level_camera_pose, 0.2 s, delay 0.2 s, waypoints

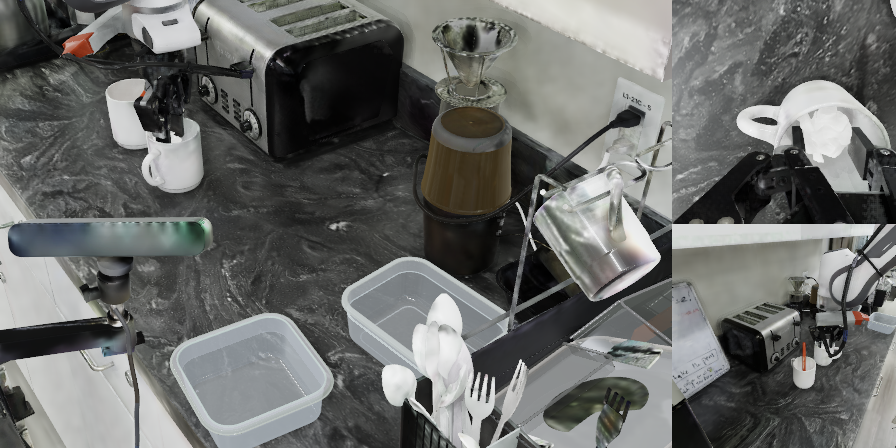R -243 681 1141, -1 100 0, 30 1 96, 38. Camera 761, 0 59 80, 100 0 0
R439670535499600500530501596038

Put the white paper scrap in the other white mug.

R441673536500600500530500595038
